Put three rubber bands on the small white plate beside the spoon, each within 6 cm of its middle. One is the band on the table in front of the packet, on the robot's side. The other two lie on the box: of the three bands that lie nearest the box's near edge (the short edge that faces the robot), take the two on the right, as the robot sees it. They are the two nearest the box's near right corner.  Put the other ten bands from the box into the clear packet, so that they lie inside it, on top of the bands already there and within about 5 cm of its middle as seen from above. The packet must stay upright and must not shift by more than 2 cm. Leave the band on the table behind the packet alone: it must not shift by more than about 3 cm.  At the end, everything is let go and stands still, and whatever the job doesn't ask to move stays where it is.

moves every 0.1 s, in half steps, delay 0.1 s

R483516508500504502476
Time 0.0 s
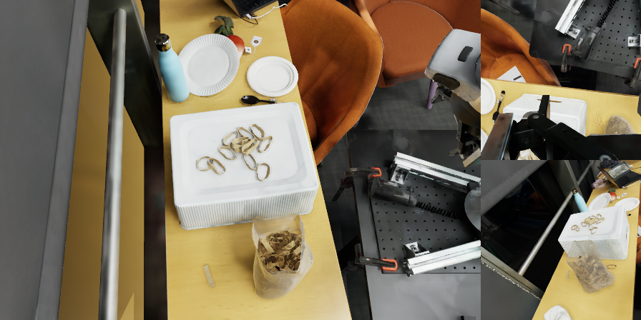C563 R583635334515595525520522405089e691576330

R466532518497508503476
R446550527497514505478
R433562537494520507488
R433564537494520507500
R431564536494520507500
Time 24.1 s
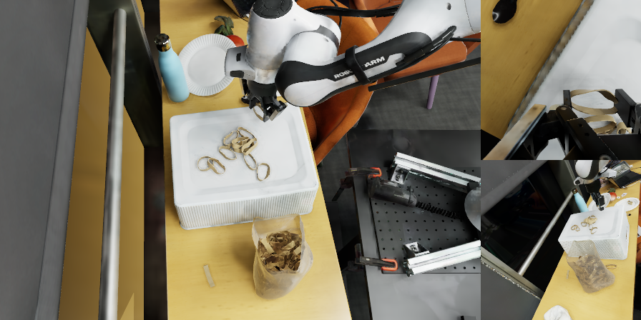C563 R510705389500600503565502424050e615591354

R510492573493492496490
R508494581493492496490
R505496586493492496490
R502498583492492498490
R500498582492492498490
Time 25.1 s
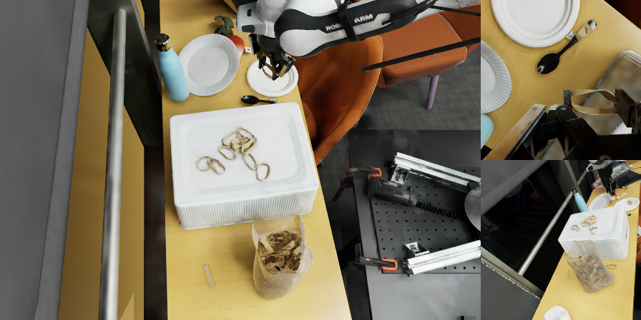C563 R516703422501600504567502426050e615596364

R498504582490492499490
R497508584490492499490
R494512579489492501490
R493528575489492501490
R494542573489492501490
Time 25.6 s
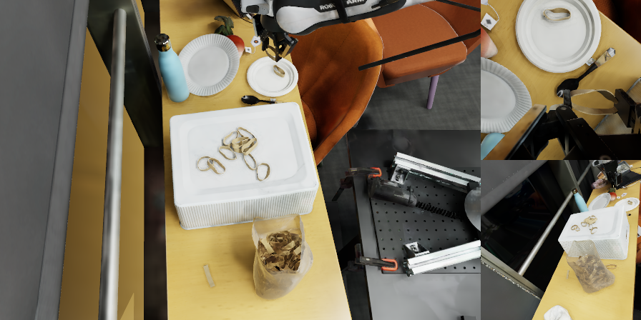C563 R519704439502600505569502427050e613602371

R491540553489492501490
R490556541489492501490
R488568532489492501490
R487568526489492501490
R485578519491492504490
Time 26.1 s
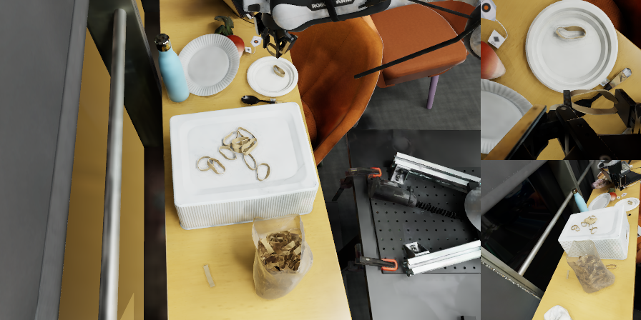C563 R521713449503600504570501428050e611610377

R484586514491492504490
R483586510492494506490
R482590508494494507490
R482592508494494507490
R483584508495494505490
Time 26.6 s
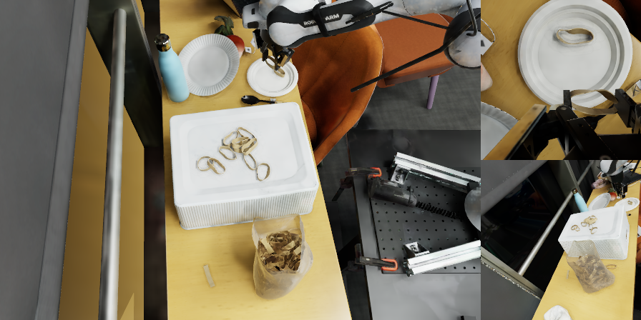C563 R521729450504600502571499429050e608618380

R485576509495494505490
R485566509495494505490
R485554511495494505490
R485544511497494505490
R485530511497494505490
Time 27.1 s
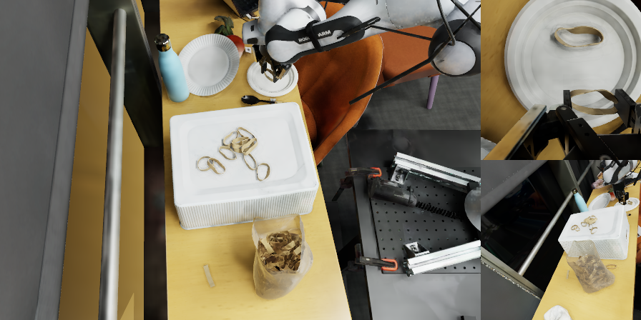C563 R521743450504600502571499430050e605626382

R485524509497494505490
R487522509497494505490
R488522507497496505490
R488524507497496505490
R490524508495496503490
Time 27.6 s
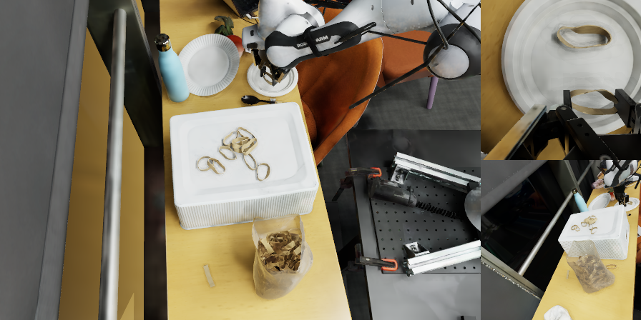C563 R520747450503600502572499430050e605629383

R490524508495496503490
R490518508495496503490
R490512508497496503490
R490508508497496503490
R490504508497496503490
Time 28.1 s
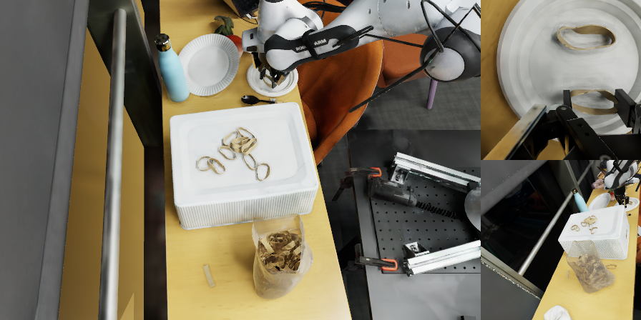C563 R520750450503600502572499430050e604631383

R490504508497496503490
R490504506497496503490
R493506504495496503490
R495504503
R498502500
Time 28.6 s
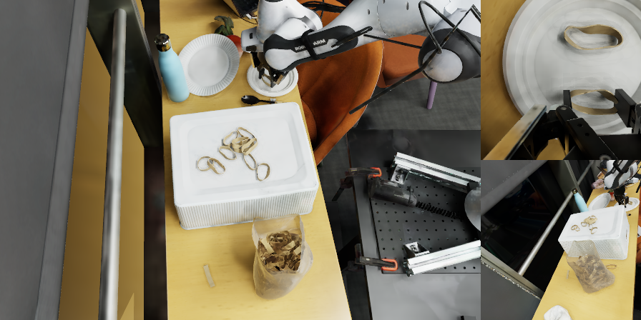C563 R519750451502600502573500432050e604632384

hold
R501498494
R502496492
R501496494
R500498494
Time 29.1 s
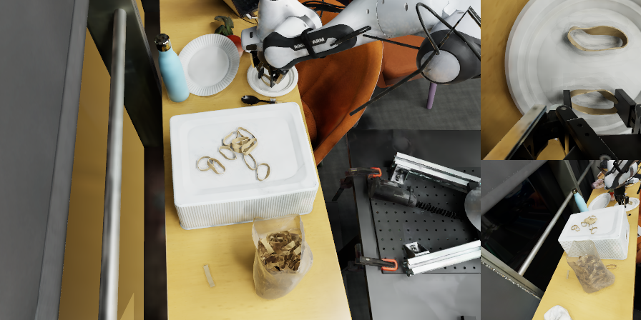C563 R519751451501600500573499432050e604633384

R499498496
R499498496
hold
hold
hold
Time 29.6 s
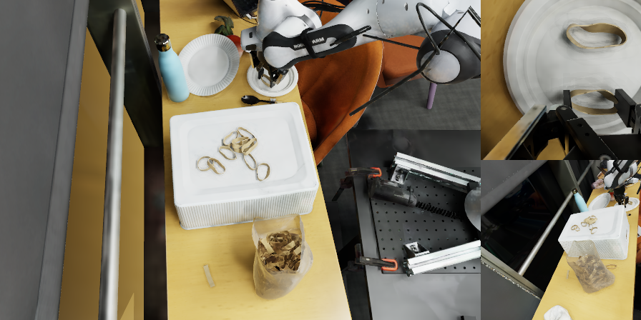C563 R519751451501600500573499432050e604633384

hold
R502500500500500500514
R502498500500500500508
R502474500500500500508
R502450500
R502410499500512500500
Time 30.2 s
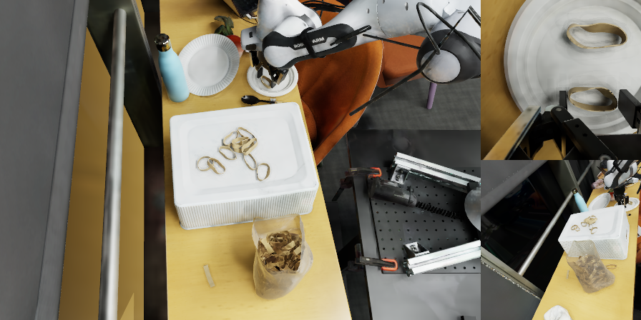C563 R518750451501600500573499432057e604632384

R505376497500522500500
R506354493500536500500
R513346491500542498500
R515350481501548496500
R515356473501552496500
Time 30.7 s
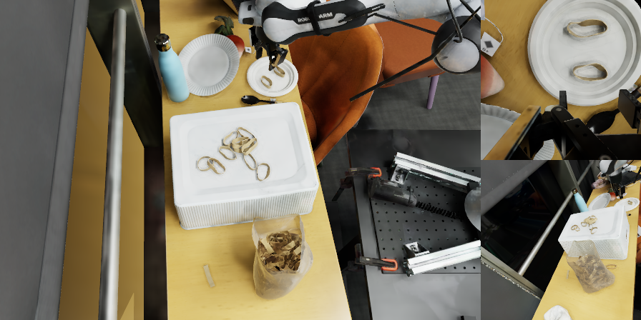C563 R516727452499600499562500422057e606623382

R508378452501556496500
R502394435501556494500
R496428418501554494500
R494452410503550495500
R495470414503544495500
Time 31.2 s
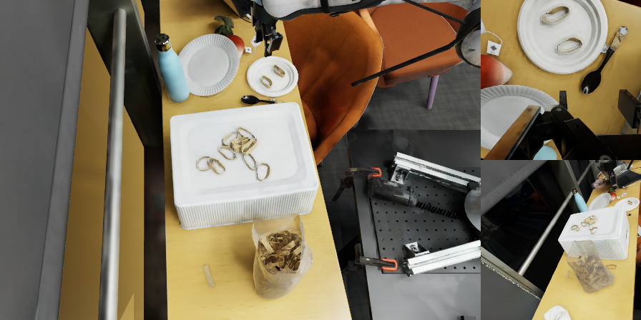C563 R513705443499600498536498407057e608611375

R497484413503540495500
R495492414503538497500
R495496416503538497500
R491496415504538499500
R487496414506538500500
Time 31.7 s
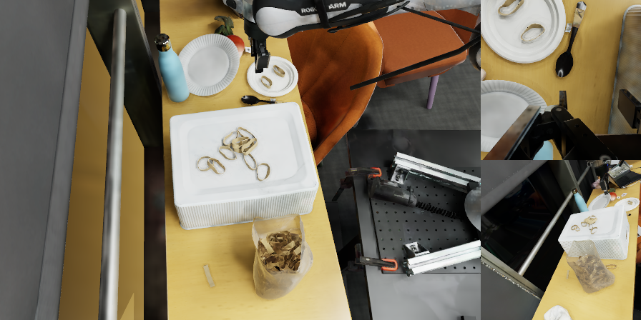C563 R508703426502600497515497401057e607606367

R484496416506538501500
R484496417506538501500
R483496419506538501500
R483496421506536501500
R481496421508536502500
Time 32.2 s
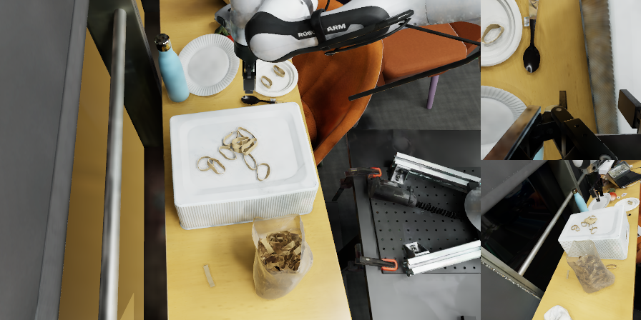C563 R502702408503600496496497400057e606603360

R479496420507538504500
R481496421507538504500
R481496421505538503500
R481496421505538503500
R480496425505536503500
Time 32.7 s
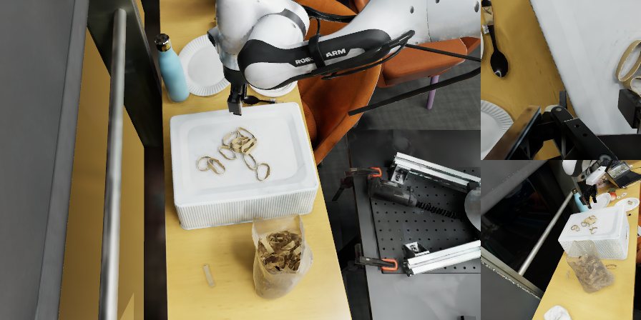C563 R496702390502600497476497403057e604602353

R479496422506536501500
R477498422506536501500
R476496424506536501500
R474496423505538503500
R470496424505538503500
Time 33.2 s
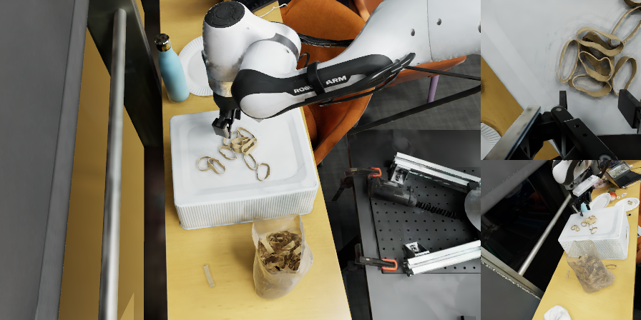C563 R491702373502600497459498409057e602602347

R469496428505536503500
R468502438505534503500
R472508449506530501500
R473514462506528501500
R474516473506524501500
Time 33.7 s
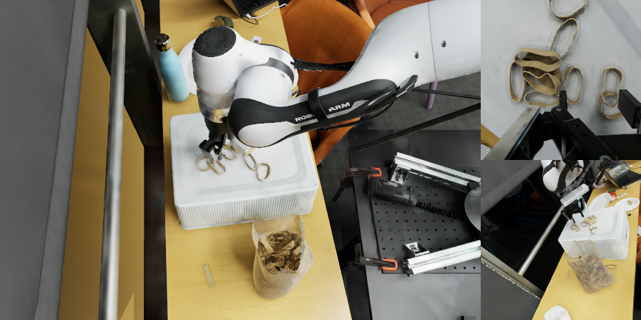C563 R487701358501600497443498418057e601602341

R479516486504518501500
R482516491504516501500
R483516496504516501500
R483518496504514501500
R483518494506514501500
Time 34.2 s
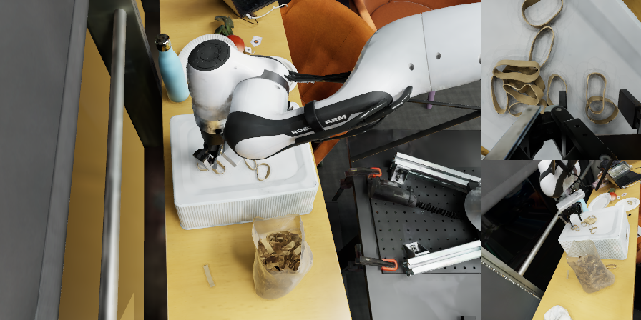C563 R485703353501600497437499422057e599604339

R484518492506514501500
R484518492506514501500
R483516496505512503500
R485512500505510503500
R486508507505508503500
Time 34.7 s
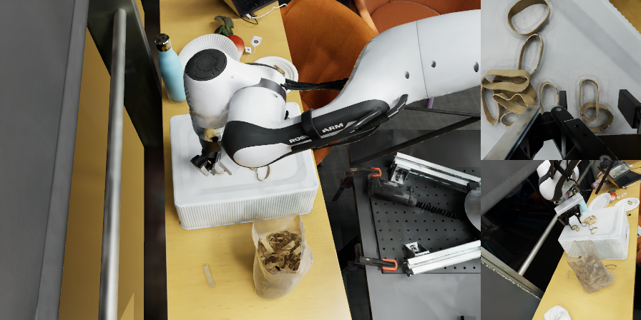C563 R485705350502600497434499425057e598605338

R485506509505508503500
R485506509505508503500
R486506507503508503500
R486508505503506503500
R489506501
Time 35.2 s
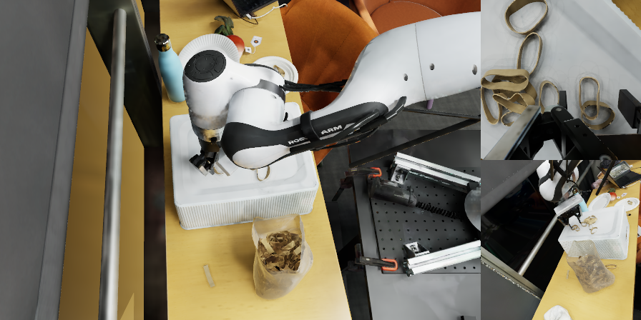C563 R484705351502600498432500426057e598606338

R493504502
hold
hold
hold
hold
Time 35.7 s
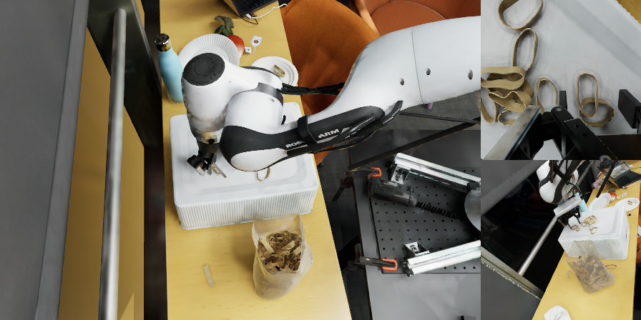C563 R482706351501600499431500427057e597607337

hold
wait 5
R504502499500498500481
R504504499500498500481
R504516499500498500483
R504524499500498500493
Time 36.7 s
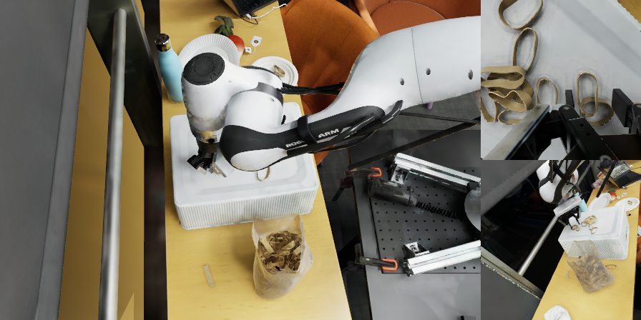C563 R482706351501600499431500427042e597607337

R504532499
R504532499
R504530499
R504526499
R504524499
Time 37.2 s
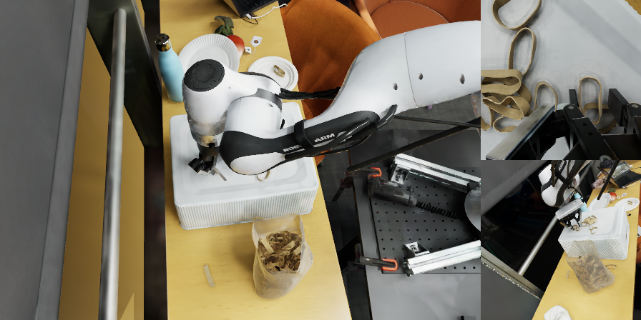C563 R482711351501600500431500427038e596608337

R504524499
R505518497
R505512497
R505506497
R505504497
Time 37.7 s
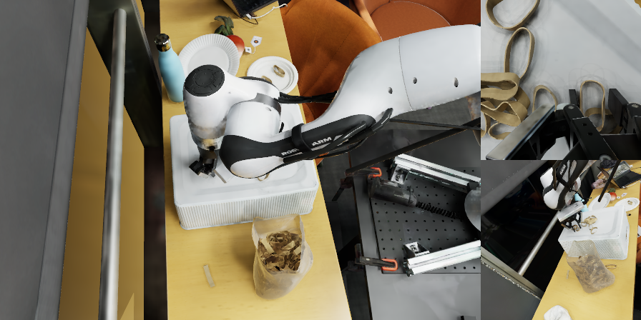C563 R482714352501600500431500427038e595609337

R505504497
R505504497
R505502497
R505498497
R503496497
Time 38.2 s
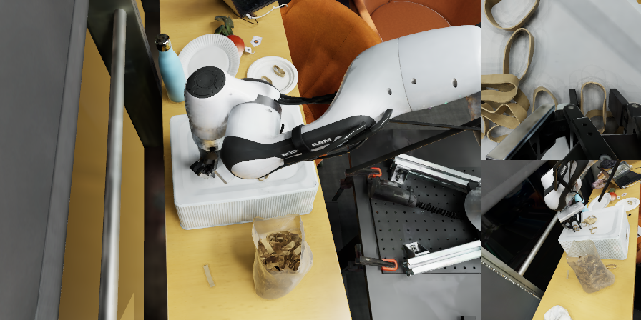C563 R482714351501600500431500427038e595609337

R504496499
R504496499
R504496499
R504496501
R502496500
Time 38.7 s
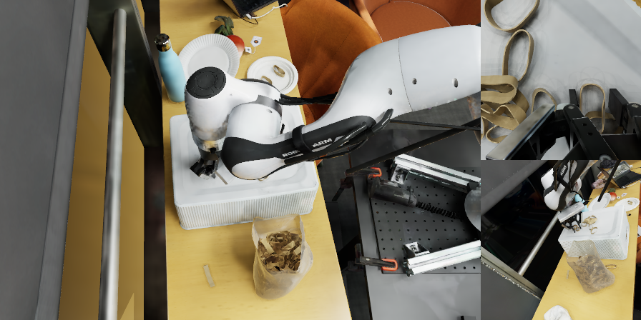C563 R483714351501600500432500427038e595609337

hold
hold
hold
hold
hold
R500502500500500500462
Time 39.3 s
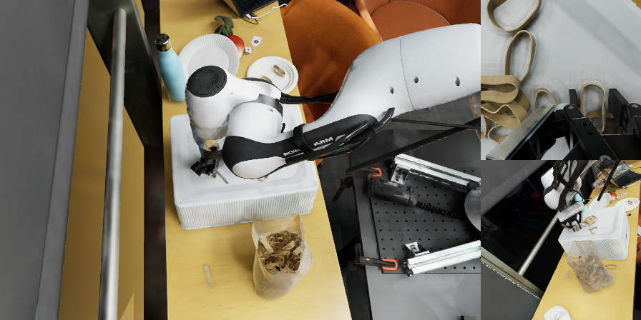C563 R483714351500600499432500427038e596609337

R500500500500500500462
R500500500500500500465
R500500502500500500473
R500476500500500500473
R500450498500500500473
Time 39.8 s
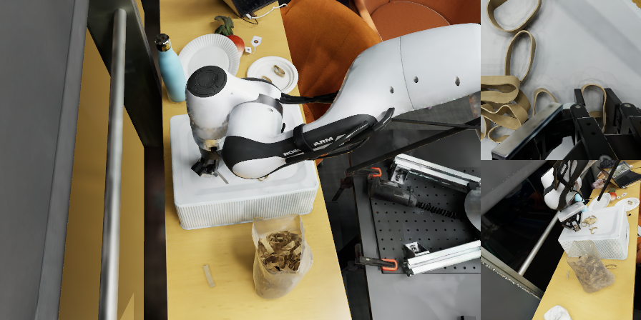C563 R483714351500600499432500427027e596608337

R513428483501498496490
R526416470502498492490
R542424449505496487490
R553436437510494486490
R551458445510496486490
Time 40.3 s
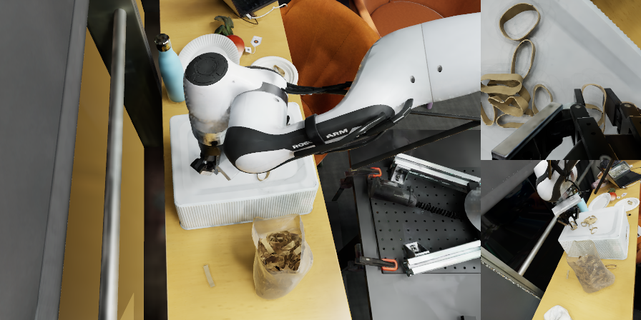C563 R485702346501600498434500425027e599603336

R557466446514496485490
R560468449515498483490
R554470460514500485490
R555466456516500486490
R556462452516498486490
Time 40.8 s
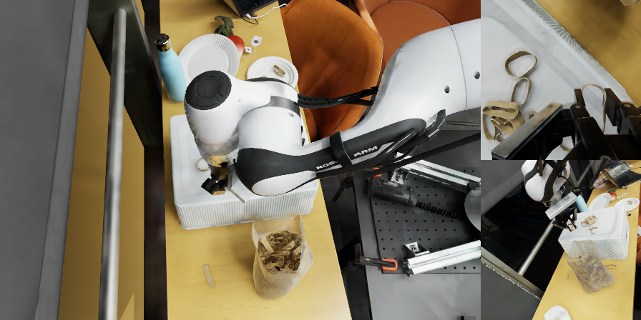C563 R493695333508600501439506421027e604598331

R550464459516500487490
R553464454516500487490
R556464452518500486490
R549468461516500487490
R551472455518500488490
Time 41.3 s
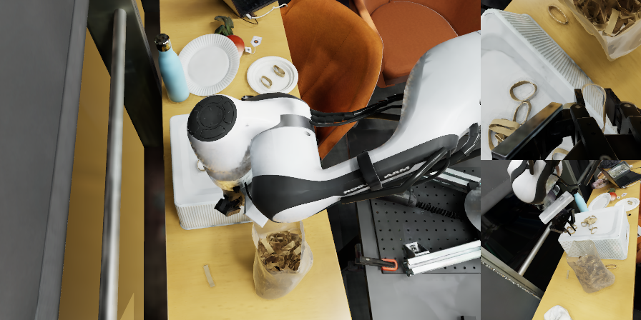C563 R501690322515599506443514419027e607595326

R554476452518500488490
R550482459518500488490
R551488453518500488490
R554492450518498488490
R544494464517500490490
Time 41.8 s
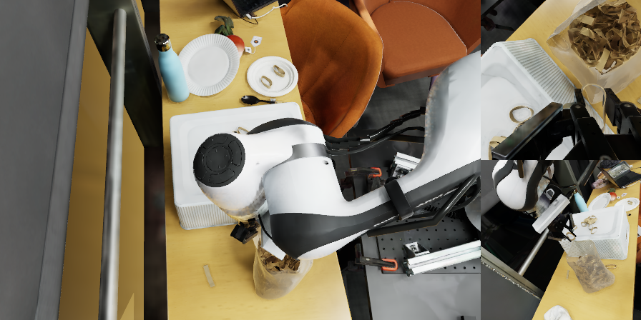C563 R510687310522597511448521417027e610593322

R544510472517500492490
R544526480517502492490
R542552498516504496490
R537570509513504497490
R523562516512504501490
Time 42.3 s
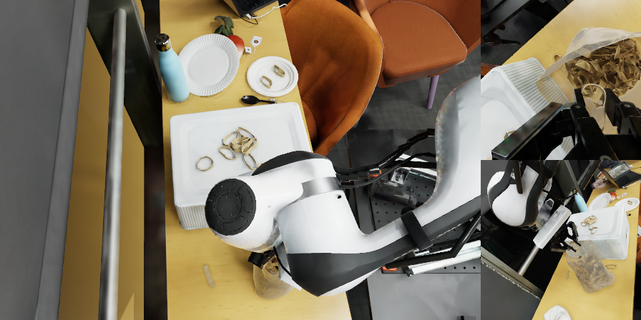C563 R519692302528595515452527416027e611592319

R515560520512506503490
R507552520509506504490
R503548519509506506490
R499542518509504506490
R496530517509504504490
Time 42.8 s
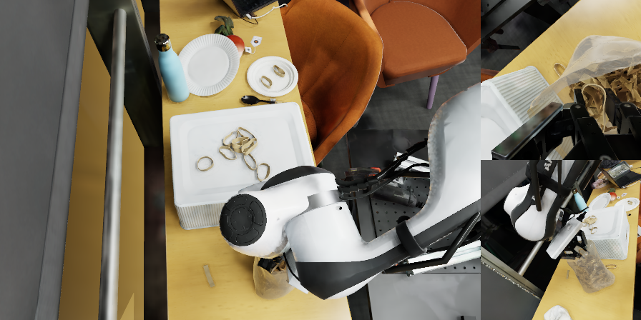C563 R523703303529594515453528417027e611592319

R494524517509504504490
R491520518509506504490
R489520518509506504490
R489522518509506504490
R488522515509504504490
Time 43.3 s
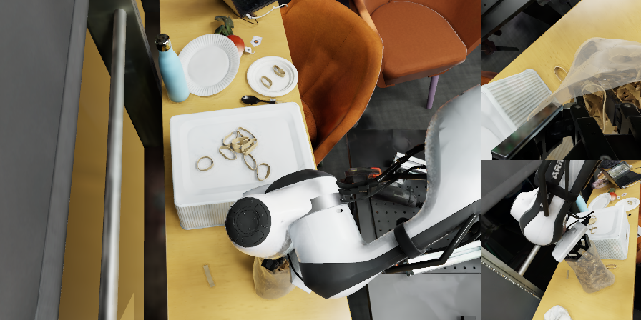C563 R525708303529594515453528417027e611592319

R488524515509504504490
R486522515509504504490
R484516514509504504490
R482512514511504505490
R480508513511506507490
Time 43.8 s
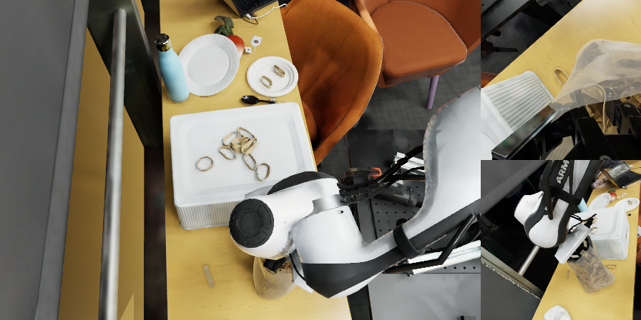C563 R526710304529594515453528416027e611592319

R480508513509506506490
R482508514509504504490
R485506511507504504490
R488506507506502501490
R489502503
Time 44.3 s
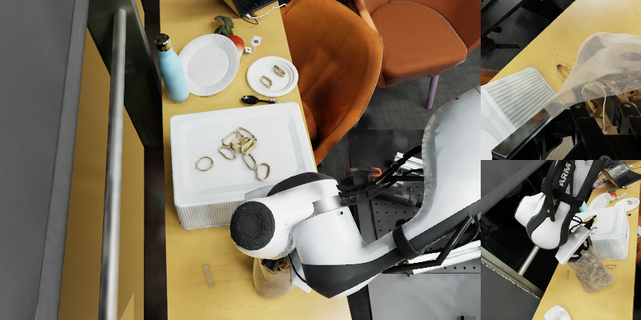C563 R525711305528594518451530418027e611593319

R490500499
R492498498
R497498497
hold
hold
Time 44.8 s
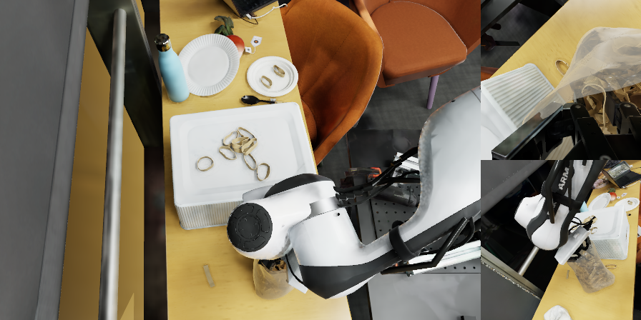C563 R523711306527595519450530419027e610593319

hold
R504498501
R504498501
R504498501
hold
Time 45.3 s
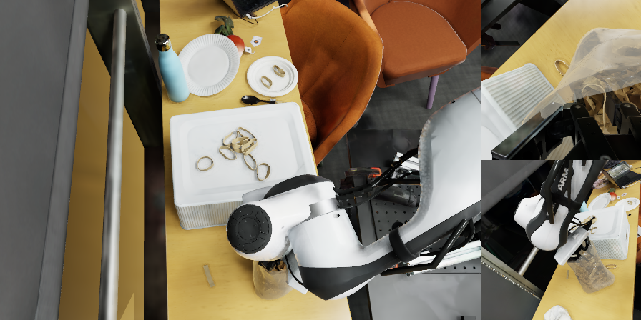C563 R523711305527594519450530419027e610594319

hold
hold
hold
hold
R500500500500500500514
R500500500500500500508
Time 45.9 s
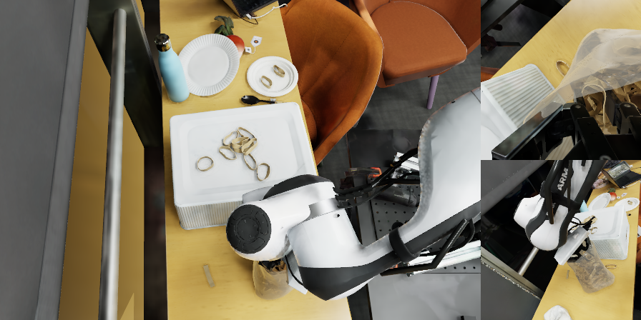C563 R524711305527594519451531419027e610594319

R494476499500500500508
R489454495
R480420491
R475396485
R476388488
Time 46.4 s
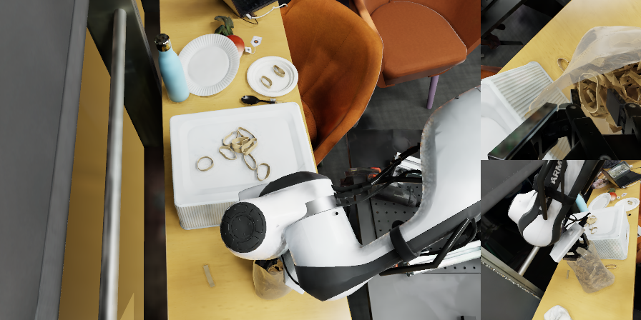C563 R522705305528594520450532419034e610594319

R479390493
R485412509497508503500
R488432524497516505500
R494458546496530509500
R499474562495542513500
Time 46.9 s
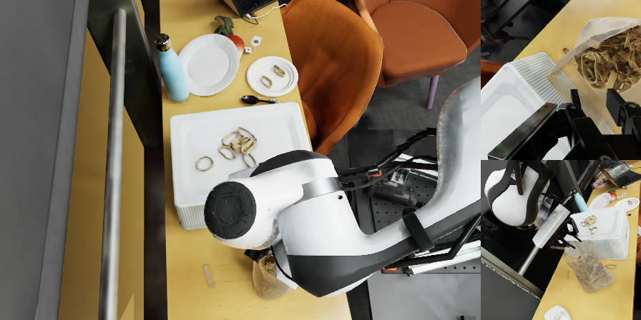C563 R516688306526594520446531422034e611592319

R505490571492550515500
R508500574491552518500
R510512573491554520500
R515520570491554520500
R517528564491554520500
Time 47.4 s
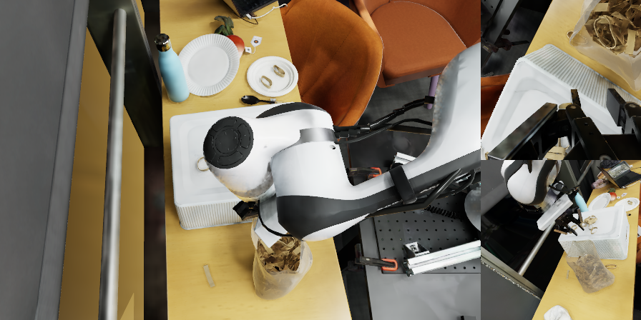C563 R514687322523596513423526442034e613590324

R517534562493554521500
R516538560492554523500
R516540560492554523500
R516542560492554523500
R516540558492552523500
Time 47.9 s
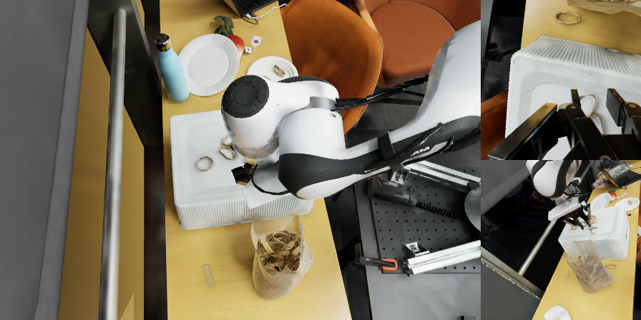C563 R513694337515599506406516471034e616587329

R517526537492540516500
R516524527492536516500
R513520520494532517500
R512520518494532517500
R513516514494526515500
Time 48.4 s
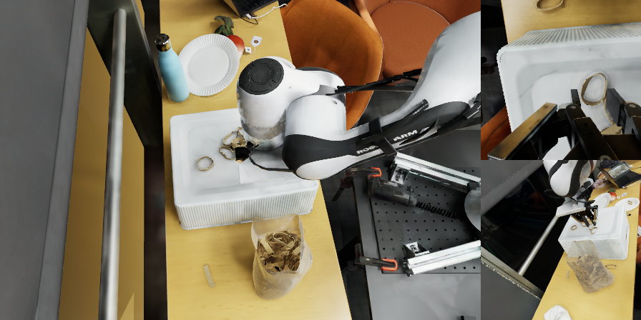C563 R513701347508600503401509494034e617587331

R515516508493524513500
R514514502493520511500
R513514499493520511500
R511514497493518511500
R509514496493518511500
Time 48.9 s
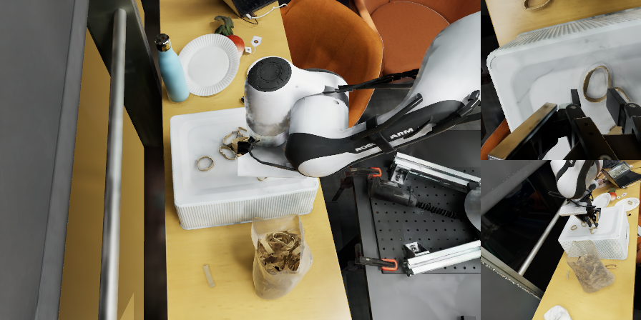C563 R514704349505600502400505506034e617586332

R509516498495518511500
R509512498495514511500
R509508496496510509500
R510502494494506507500
R508500494494506507500
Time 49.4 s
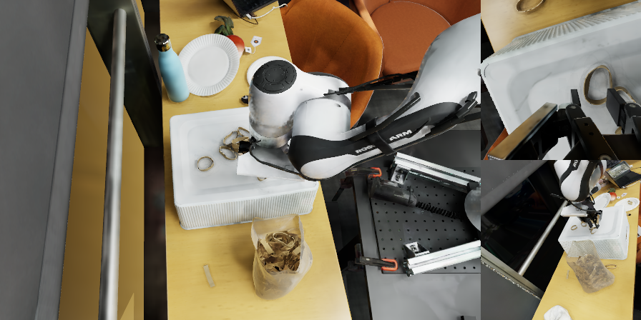C563 R514707350503600502401503512034e617586332

R508498494494506507500
R508498494494504507500
R509496496497504505500
R509494496
R507494498
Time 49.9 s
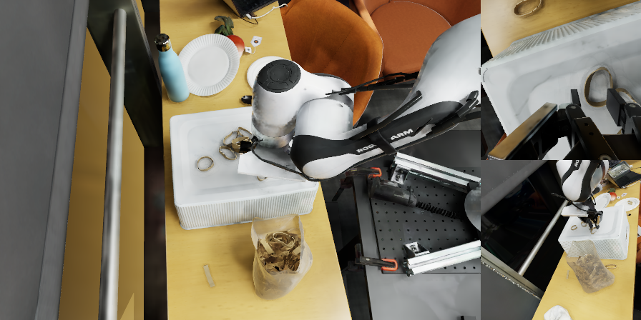C563 R514707350501600500401501514034e618586332

R505496497
hold
hold
R496502499
R496502499
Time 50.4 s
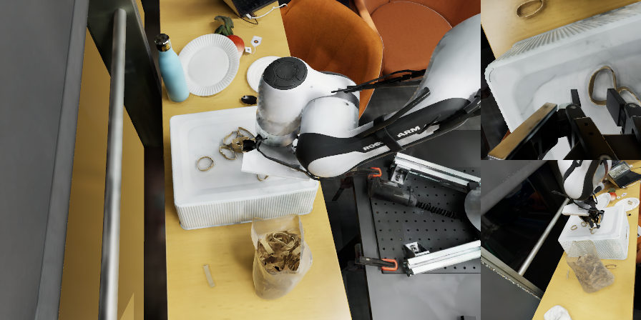C563 R515706349500600500401500514034e620585333

R496502499
R496502499
R496502499
R496502501
R496502501
R495502503
R495514503500500500485
R495522503500500500485
R496528501500498500487
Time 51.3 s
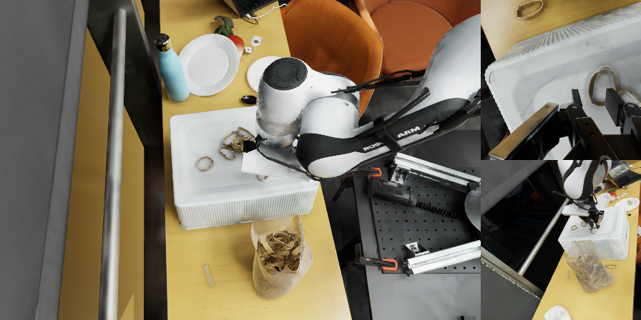C563 R515707349500600499401500515028e619585333

R498532501
R498530500
R498528500
R498526500
R500524500
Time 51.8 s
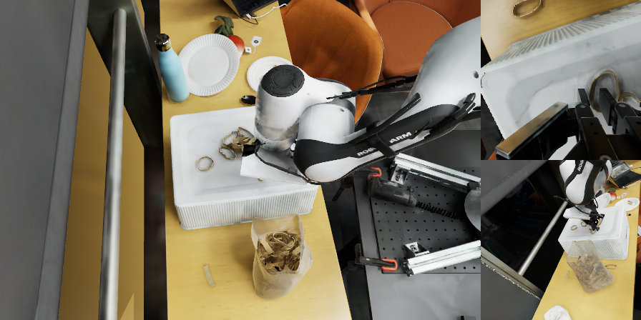C563 R515711349500600500401500515019e617586333

R500518500
R500512500
R500508498
R500506498
R500506498
